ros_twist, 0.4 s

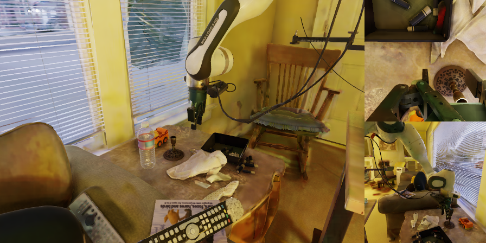R 647 37 144, 1 3 -100, -15 99 2, 54. Camera 203 788 544, 52 -75 -40, -83 -56 -1

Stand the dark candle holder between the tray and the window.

twist: {linear: {x: 0.089, y: 0.069, z: 0.014}, angular: {x: 0.00, y: -0.01, z: 0.32}}
gripper: {position: 0.054}
